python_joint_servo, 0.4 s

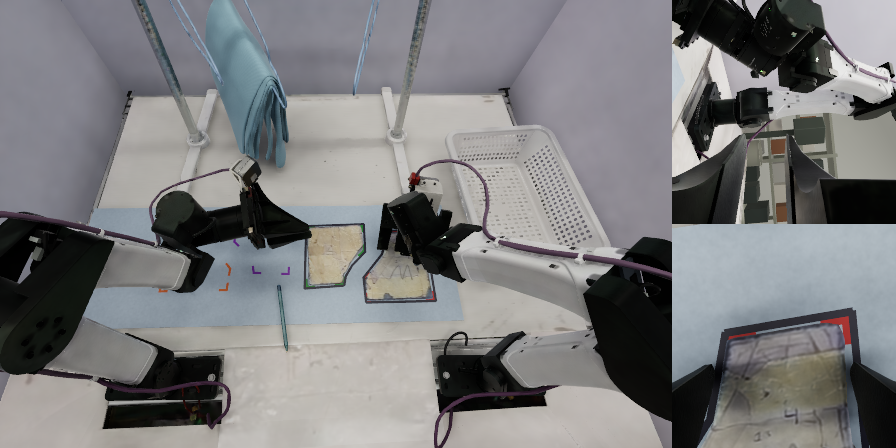R joints 35 87 35 -6 25 34, 284 -175 25, 64 -8 -76, -11 -99 1, 90. L joints -19 95 21 80 58 -91, 231 52 191, 21 -98 5, -8 4 100, 24. Camera -10 7 692, 44 -3 -90, -1 -100 3
right.servo_j([0.605, 1.524, 0.617, -0.097, 0.444, 0.585])
right.gripper.move(0.090)
left.servo_j([-0.336, 1.655, 0.367, 1.390, 1.020, -1.586])
left.gripper.move(0.024)

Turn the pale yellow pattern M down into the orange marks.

right.servo_j([0.603, 1.515, 0.604, -0.091, 0.440, 0.580])
right.gripper.move(0.091)
